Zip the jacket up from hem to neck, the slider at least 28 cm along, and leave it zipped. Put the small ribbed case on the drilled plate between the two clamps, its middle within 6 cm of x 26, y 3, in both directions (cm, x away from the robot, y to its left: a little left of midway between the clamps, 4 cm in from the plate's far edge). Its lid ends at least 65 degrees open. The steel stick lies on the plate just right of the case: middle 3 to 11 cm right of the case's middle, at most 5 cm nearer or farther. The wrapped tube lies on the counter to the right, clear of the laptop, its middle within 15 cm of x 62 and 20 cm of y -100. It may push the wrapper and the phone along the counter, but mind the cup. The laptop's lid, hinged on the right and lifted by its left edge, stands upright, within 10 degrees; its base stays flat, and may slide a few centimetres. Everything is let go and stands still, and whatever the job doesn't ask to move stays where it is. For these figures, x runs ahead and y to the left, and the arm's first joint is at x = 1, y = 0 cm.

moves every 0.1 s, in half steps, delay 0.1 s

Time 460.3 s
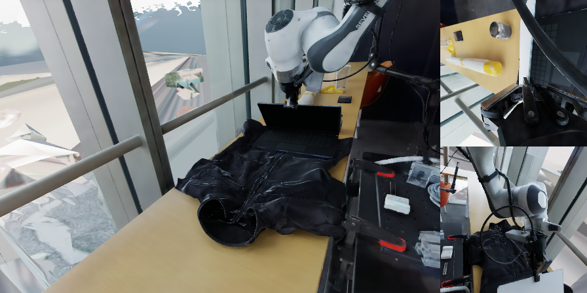C525 R563560451529583547458555428006e616439354

R523460511454498530495
R520464520455500532495
R517466528457500530494
R515472531457500530494
R512480531459502527494
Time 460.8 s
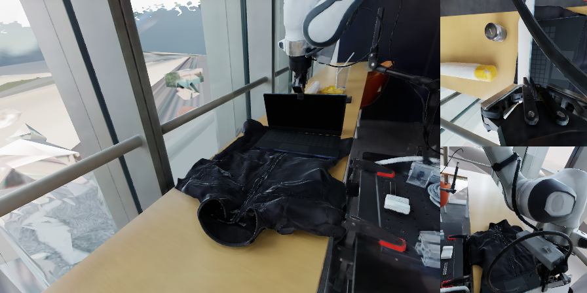C525 R571555458515596522453527416006e624437358

R502486521468502522494
R496494518471502519494
R492496514473502519494
R492496511475502517494
R490496507476502516494
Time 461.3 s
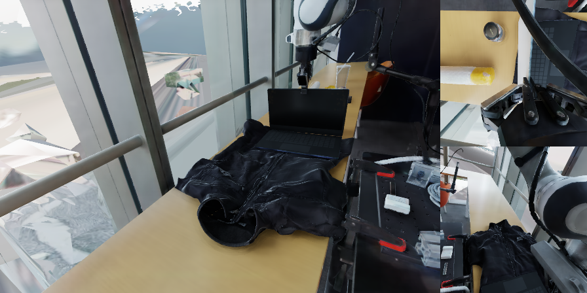C525 R575553465506599508451510413006e627440364

R489498503479502513494
R484498496483502512494
R484500496483502512494
R484500496483502512494
R486500497482502513494
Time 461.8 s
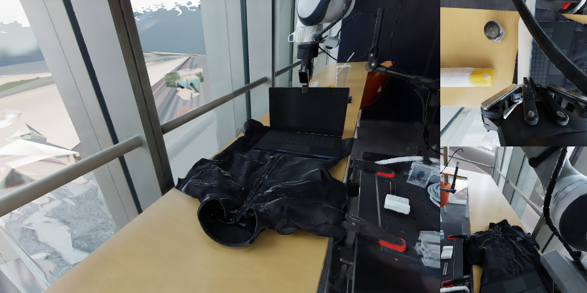C525 R577553468502600500451501413006e629442368

R484502496483502512494
R483502492487502510494
R480502486489502509494
R479502485490502507494
R477502483490502507494
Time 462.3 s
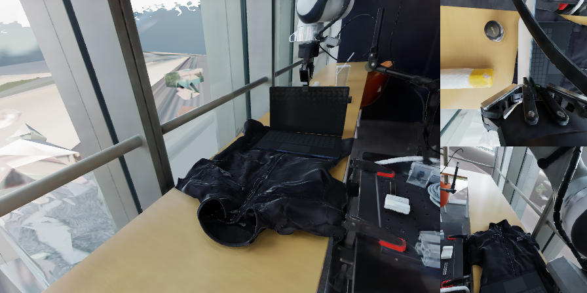C525 R578553470500600496451497413006e629444371

R479502482493502507494
R479502482493502507494
R479502482494502506494
R480502483496502504494
R484504487
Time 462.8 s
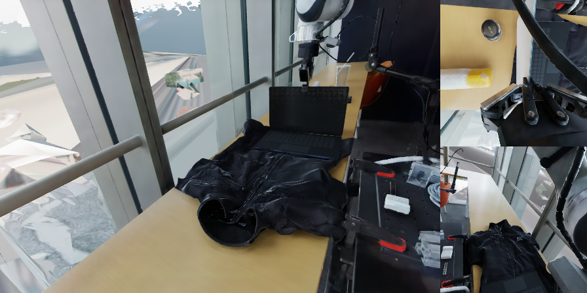C525 R577552469497600494451493413006e629445371

R491504492
R499504496
R501504499
R503504500
R503504500
R503504500
R503504500
R503504500
R503504500
R503504500
R503504500
R503502500500502500540
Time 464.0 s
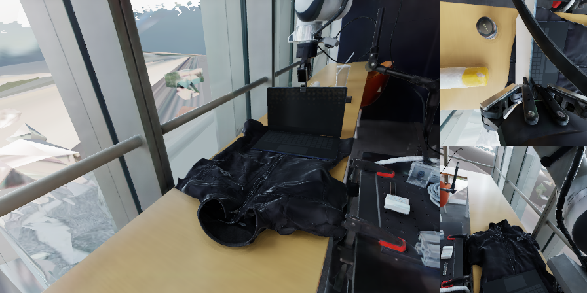C525 R575553468496600493451492413007e629445371

R503500500500502500540
R503466500500502500540
R507426510503500497540
R506390508504498499540
R504366504506498497540
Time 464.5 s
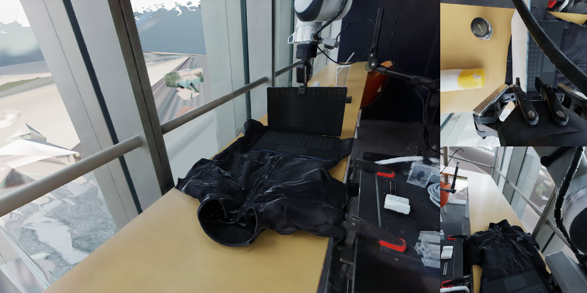C525 R573552466495599490449489414040e629444370

R493378482506498497540
R485402469506498497533
R483430461504498496524
R494454472504498496514
R501466476504498496505
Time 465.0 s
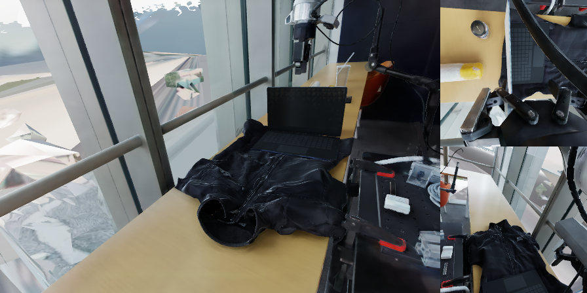C525 R568536461495599491450490414086e630439364

R507468482
R508468483
R507466484
R508466486
R508466489
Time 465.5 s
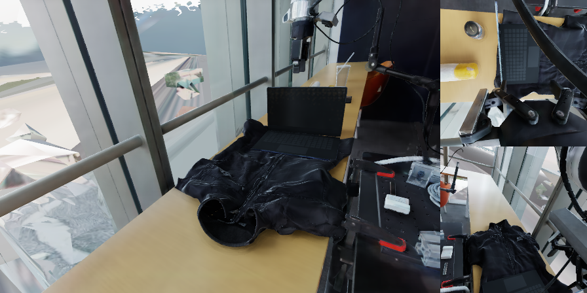C525 R565535455496599490450490414088e629437361

R508466489
R508468491
R508468494
R511470500
R516472504
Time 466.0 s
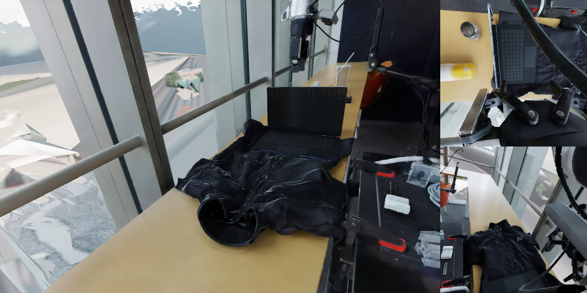C525 R564534452496599490450490414088e629436359

R516474507
R517474508
R517474508
R516474510
R516476510
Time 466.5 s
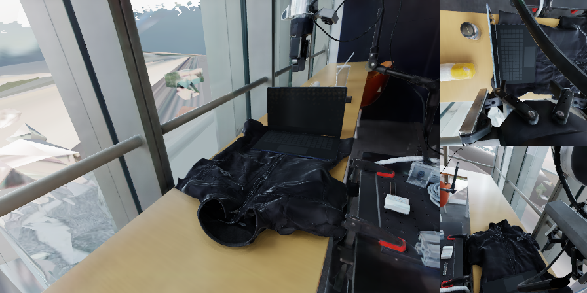C525 R564533452496599491450490414088e630436359

R517484508
R514494505
R511502503
R509504503
R506504503
